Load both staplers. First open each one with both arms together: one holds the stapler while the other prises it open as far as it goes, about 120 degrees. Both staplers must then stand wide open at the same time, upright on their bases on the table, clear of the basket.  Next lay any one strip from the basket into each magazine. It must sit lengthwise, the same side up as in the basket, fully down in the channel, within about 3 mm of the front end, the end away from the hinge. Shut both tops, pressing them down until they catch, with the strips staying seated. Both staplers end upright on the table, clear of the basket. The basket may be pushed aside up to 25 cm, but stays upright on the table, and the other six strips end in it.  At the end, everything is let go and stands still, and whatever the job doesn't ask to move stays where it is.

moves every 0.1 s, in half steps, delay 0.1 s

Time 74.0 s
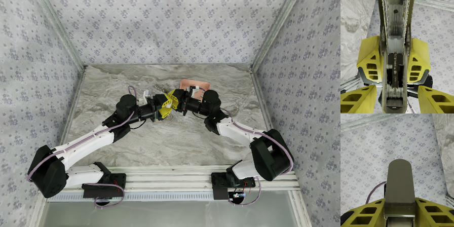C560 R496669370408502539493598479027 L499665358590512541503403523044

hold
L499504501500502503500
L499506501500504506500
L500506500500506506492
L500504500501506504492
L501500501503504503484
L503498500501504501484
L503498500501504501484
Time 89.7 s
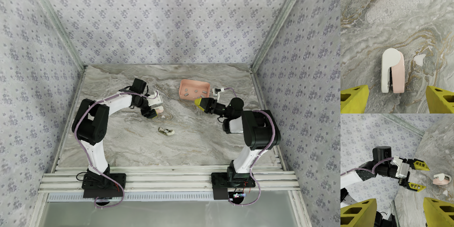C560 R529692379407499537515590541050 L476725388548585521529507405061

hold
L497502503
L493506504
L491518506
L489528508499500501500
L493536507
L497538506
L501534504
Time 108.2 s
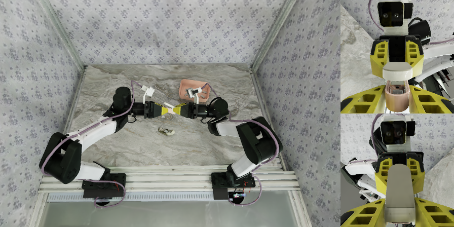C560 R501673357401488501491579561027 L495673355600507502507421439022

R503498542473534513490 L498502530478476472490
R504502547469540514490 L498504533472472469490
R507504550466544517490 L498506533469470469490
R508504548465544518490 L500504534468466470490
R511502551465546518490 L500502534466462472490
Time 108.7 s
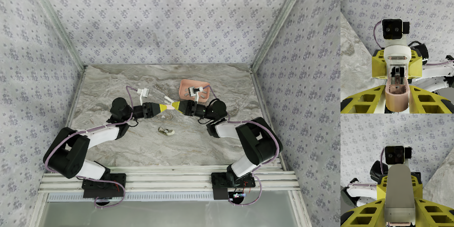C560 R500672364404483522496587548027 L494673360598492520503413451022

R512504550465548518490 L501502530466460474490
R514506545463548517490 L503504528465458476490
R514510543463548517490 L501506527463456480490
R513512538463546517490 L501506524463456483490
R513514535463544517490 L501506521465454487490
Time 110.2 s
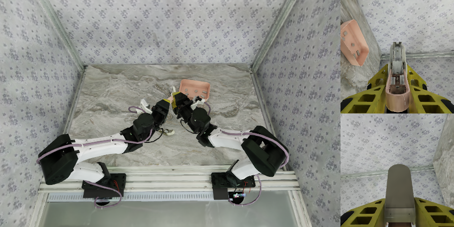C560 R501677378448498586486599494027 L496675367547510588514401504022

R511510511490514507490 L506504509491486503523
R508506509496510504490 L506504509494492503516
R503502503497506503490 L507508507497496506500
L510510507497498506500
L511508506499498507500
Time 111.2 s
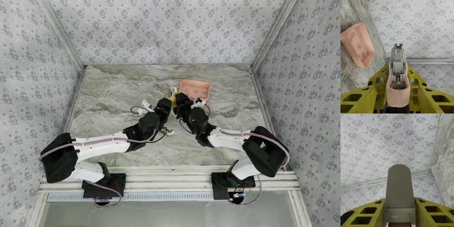C560 R503677379449501586484598489027 L497675367547516587515402510043

R475478472500446500490 L512474466485552487500
R468482467499442499490 L517482460485556487500
R465484464499440499490 L521486456485560487500
R465482462497440500490 L523484455486560486500
R468480459499438501490 L521480453487560484500
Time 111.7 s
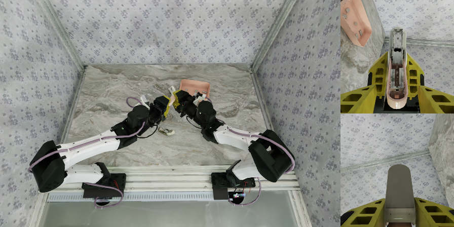C560 R501675377429502570487598484027 L497671364568519571510402516043

R468478456500438500490 L521476451490560482500
R469478455500438500490 L520472449490562479500
R473484459500448500490 L517470452494554480500
R478494463499456499490 L516468456497546483500
R480496472500468500490 L513474465500534486500
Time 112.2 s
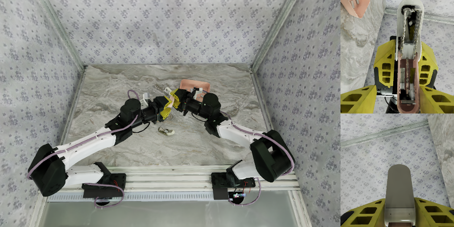C560 R498671373412503548492598480027 L499670360585518549507403523044

R486498480500476500490 L509474472503524489500
R489500489500484500490 L506476480504516490500
R493502493500488500490 L503478486506512492500
R493504496500492500490 L501480487506510492500
R494504497500492500490 L500480489506510492500
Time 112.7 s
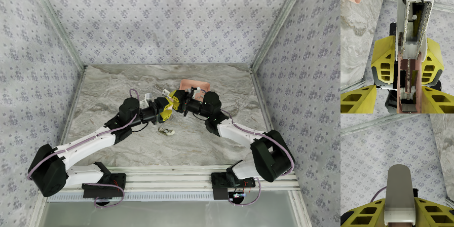C560 R497670370409502541493597479027 L500670357589517543507403524044

R496504499 L500480492506508494500
L499484493506504494500
L500488494
L499492496
R501496501 L499500499
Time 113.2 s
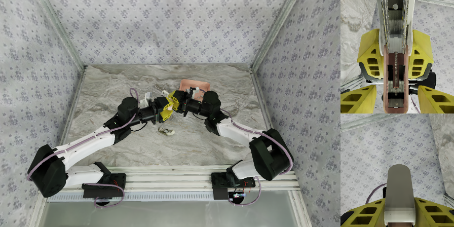C560 R496671370408503538494597478027 L500666356591512540504402521044

R500496503 L499506499
R500496503 L500510500
R500496503 L500512500
R500496500 L500510500
R501496501 L500510500
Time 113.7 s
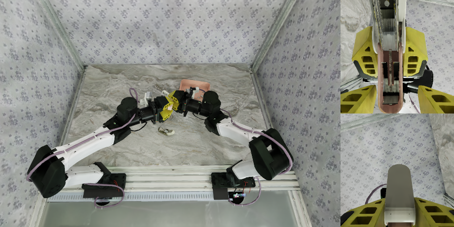C560 R496671370408503538494597478027 L500667356591512540504402521044

L500506500
L500504500
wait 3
L500502506499498504500
L501504507
L501504507499496504492
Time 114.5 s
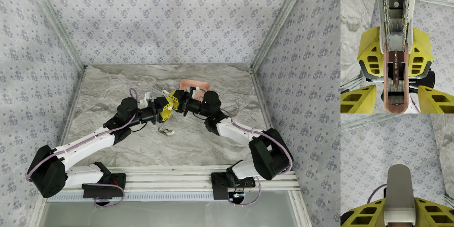C560 R496671370408502539494597479027 L500667356591513540504402521044

L503502506499498504492
L503502506499498504484
L501500507500498503484
L501498507500498503484
L501500507500498503485
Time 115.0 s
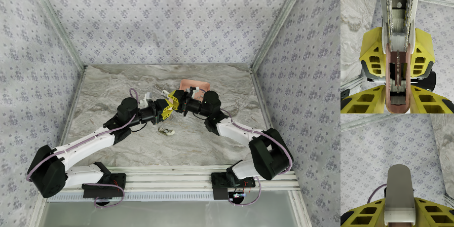C560 R496671370408503538494597478027 L500667356591513540504402521022

L501500507500498503486
L501500504500498503492
L501500504500498503492
R499500499501500499524 L500500506500498503492
R499500499501500499524 L500502506
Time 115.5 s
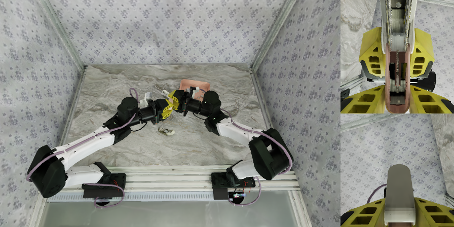C560 R496671370408502538493597478033 L500667357590514540505403522022

R499502499501500499517 L501502504
L501494501
L500486500504500496490
L501486499504502496490
R509502494 L501486499504502496490
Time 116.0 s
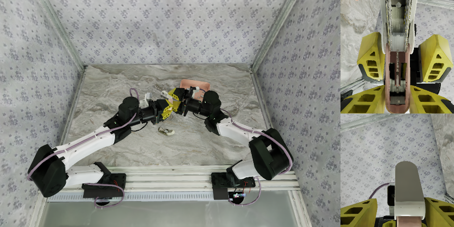C560 R496671370408502538493597479049 L500669357589517541507403524022

R518502490 L501486499504502496490
R543502483 L501486499504502496490
R567502476499502499500 L501486499504502496490
R586510479497508497500 L503496500499500499490
R591518486494510497500 L504508501494500503490
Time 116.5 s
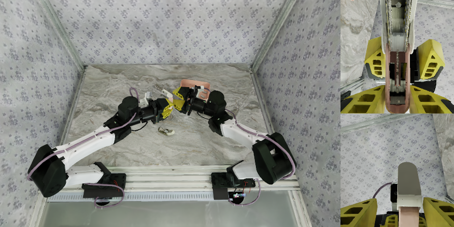C560 R505667370409499542491598483049 L500667357590514542506402521022

R571530492490508496500 L504514501493500504490
R564542507486510491500 L508526506486498511490
R564546519484512490500 L511542509477498517490
R561544522486514491500 L511550509474498520490
R559548526487512484500 L514568509464496527490
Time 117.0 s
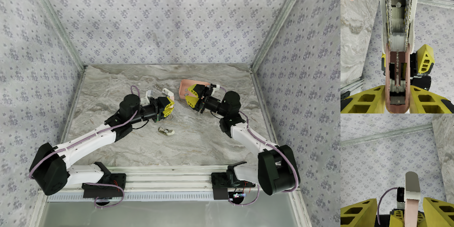C560 R520667375415500553491599486049 L502667359589518541509403524022

R555550527489508477500 L517582511457494534490
R549558530490502465500 L521592513450492538490
R539558531493494456500 L517600511447490541490
R530570527490488450500 L511606509446490542490
R528586523488486448500 L508608506445490544490
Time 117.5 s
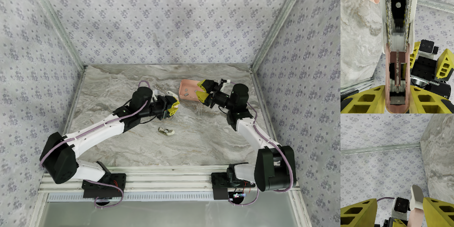C560 R530669384419513558509599490049 L508677364583541537524413543022

R528594517485486448500 L507608504443490545490
R531594514483486446500 L506608500443490545490
R532590510485486448500 L501608496443490545490
R535588510486488446500 L499610493442488546490
R538590510485490445500 L496610490440488548490
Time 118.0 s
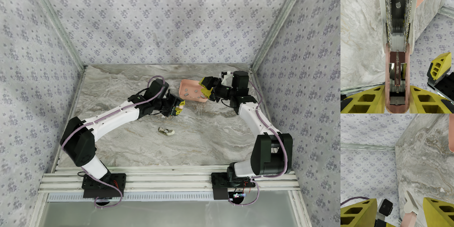C560 R535678391424537553540591494049 L514689369571565527538433563022

R542590512486492443500 L494610486440488548490
R545590512486492443500 L490610482439490549490
R547588510486492443500 L486608477439490552490
R548586512486494443500 L486608474439490552490
R549584510486494443500 L480606469437488553490
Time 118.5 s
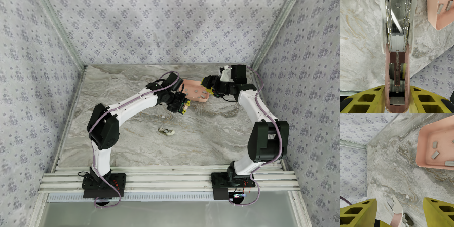C560 R541687399437559551568574499049 L520701376556582511546458578022

R548582509486494443500 L475608463439488552490
R548580509486494443500 L469610457440490551490
R548578509486494443500 L463610452447490546490
R548578509486494443500 L461608449453492541490
R544578507486492443500 L458596446462492532490
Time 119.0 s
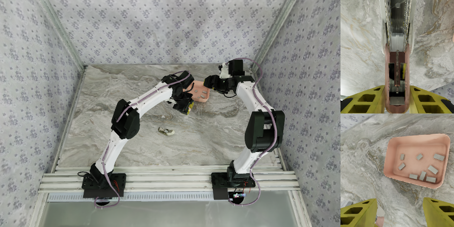C560 R550695406458574552588548502049 L523716378541591496549481585022

R541576507485492442500 L459584450467494527490
R540572506485492445500 L462566453473494521490
R538566502485494450500 L466560455473494521490
R535562496486496457500 L466558455474494520490
R527552487486498469500 L469550457477494520490
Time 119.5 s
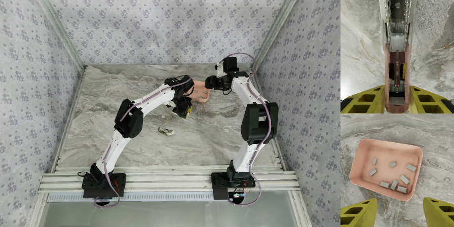C560 R556702412478583552598521508049 L522721377538592493549486586022

R521546487486498474500 L469550457476494518490
R517542489486500477500 L468546459476494518490
R516544490486500477500 L469546457477494520490
R514544492486500477500 L469546457477494520490
R513540490487500482500 L469546457476494518490
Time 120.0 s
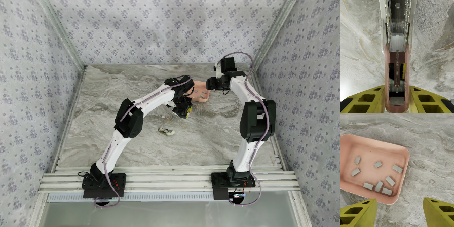C560 R559705413488585551599508509049 L522722377538592493549487586022

R514538492487500482500 L471542462479496518490
R514536492489500483500 L475532469482498515490
R510534490489500486500 L480520474486498511490
R506532489489500489500 L487506482491500506490
R503528489489502491500 L494498489
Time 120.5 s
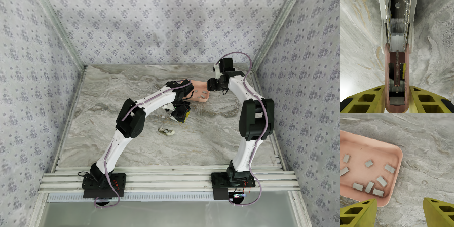C560 R561707414493586551599501510049 L518727373531594486547498588022

R501528487489502494500 L499494496
R501528487489502494500 L501492499
R500528486489502497500 L501492499
R500526486489502497500 L501492499
R501518487490502499500 L501492499
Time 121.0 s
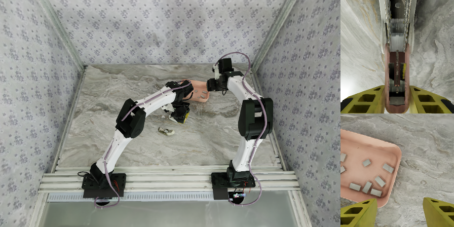C560 R560709414495587549599500510049 L518728372530594485547499588022

R501512487493502499500 L501492499
R501506490 L501492501
R501502493 L501492501
R500502494 L501494501
L503494503
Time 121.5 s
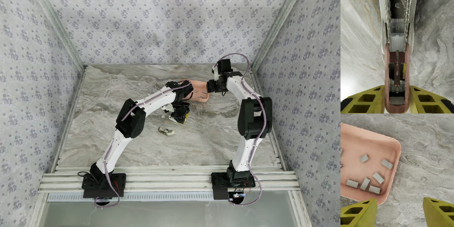C560 R561710413496588547599499510049 L518728372530594484548500588022

L503494503
L503494503
R497502500500504503495 L503498503501500499505
R496504501501506504495 L501502504
R493508507503514506490 L503502503
R490514510504520510490 L503502503
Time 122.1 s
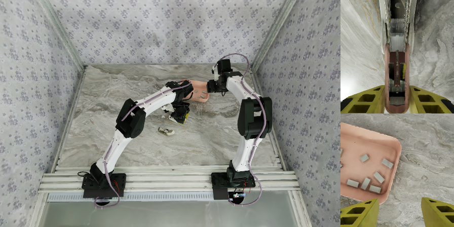C560 R560711413496588547600500508042 L518728372530594484548500588022

R487522515507530513490 L503502503501500499528
R487530521510536516493 L503502503501500499528
R489544523510538516500 L500494503501500499518
R490550524510538516500 L499482504
R493548524510532513500 L496456507
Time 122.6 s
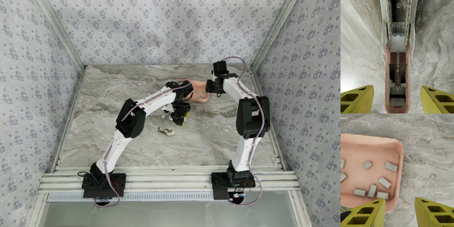C560 R557715414498588548599507490031 L518728372530594484548500588050

R497544523510524510500 L490430510
R498536518511516506500 L480406517504502496500
R501530516510510504500 L470396521507504493500
R501520513508506503500 L445416527510510487495
R501514513507504501500 L425432538514514483495
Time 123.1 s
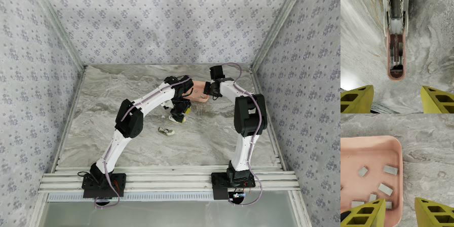C560 R556721415500587550597511481031 L516716373532593485549497587048

R501510510506504500500 L413458546519518476500
R503512509 L420482556523524472500
R501512507 L447494552524524473500
R501512507 L454498556528526469500
R500512506 L452494556531528466500
